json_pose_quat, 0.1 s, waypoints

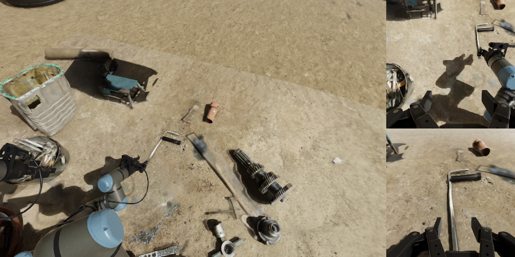R 652 39 99, 78 -8 -62, -10 -100 0, 58. L 373 266 428, 48 0 -88, -1 -100 -1, 87. Camera 328 -442 1171, 52 21 -83, 37 -93 0
{"right": {"position": [0.652, 0.039, 0.099], "rotation": [0.022, 0.898, -0.044, 0.437], "gripper": 0.058}, "left": {"position": [0.373, 0.266, 0.428], "rotation": [0.003, -0.969, 0.008, -0.248], "gripper": 0.087}}

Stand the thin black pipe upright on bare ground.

{"right": {"position": [0.654, 0.038, 0.104], "rotation": [0.020, 0.897, -0.046, 0.440]}}
